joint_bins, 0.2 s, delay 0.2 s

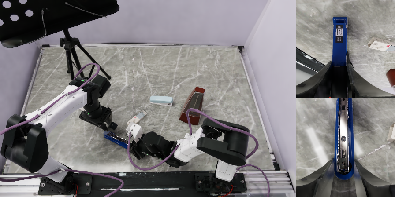R joints 69 101 27 45 5 4, 157 55 19, 41 79 -46, 88 -47 0, 35. L joints -27 88 66 -69 2 -90, 208 152 107, -2 -3 -100, 89 -46 -1, 25. Camera -183 8 952, 53 -3 -85, -2 -100 2

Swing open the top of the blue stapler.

129 128 128 129 130 128 64 131 128 127 129 127 130 62
